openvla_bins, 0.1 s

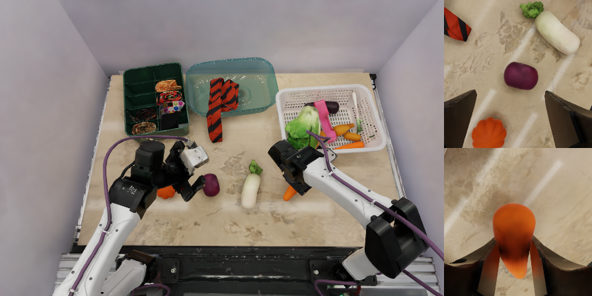R 259 115 865, 47 13 88, 60 68 -42, 36. L -80 73 769, 67 -15 73, 53 78 -33, 85. Camera 921, -2 -38 -92

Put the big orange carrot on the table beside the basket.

128 130 131 127 127 128 0 128 128 128 128 128 128 255
